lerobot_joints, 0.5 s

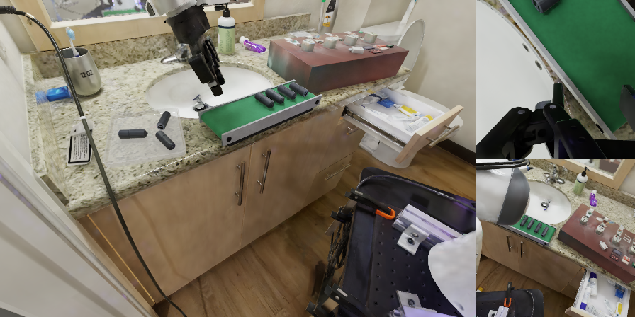R joints -34 36 34 -90 -27 95 -19, 122 572 96, 14 -40 -91, -91 -41 4, 51. Camera -309 314 354, 65 30 -70, 45 -89 4
{"j1.pos": -34.3, "j2.pos": 35.7, "j3.pos": 33.9, "j4.pos": -90.1, "j5.pos": -27.5, "j6.pos": 95.1, "j7.pos": -19.2, "grip.pos": 58}

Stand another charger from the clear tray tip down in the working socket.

{"j1.pos": -32.8, "j2.pos": 31.6, "j3.pos": 37.4, "j4.pos": -98.5, "j5.pos": -36.8, "j6.pos": 104.0, "j7.pos": -36.0, "grip.pos": 57}
